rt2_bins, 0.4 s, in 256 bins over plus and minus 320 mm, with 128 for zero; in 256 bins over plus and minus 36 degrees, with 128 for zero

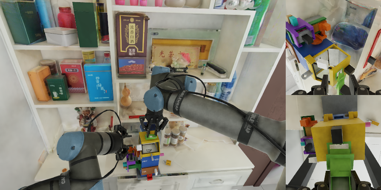R 438 3 291, -22 9 -97, 2 -100 -10, 34. L 396 110 299, 61 -51 -61, 73 8 67, 36. Camera -95 108 817, 86 -9 -50, -8 -100 3

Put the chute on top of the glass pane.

0 128 129 127 116 128 140 254 128 128 128 128 128 128 150
